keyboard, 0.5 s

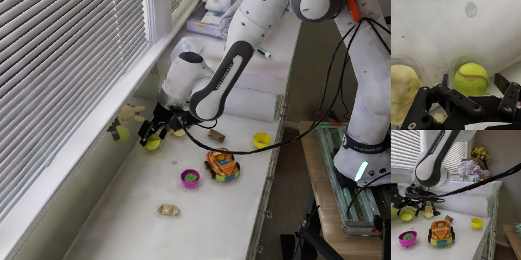R -145 926 1045, -39 92 -3, -63 -29 -72, 88. Camera 959, 0 64 77, 100 0 0

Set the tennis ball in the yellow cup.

> a1 f1 x40
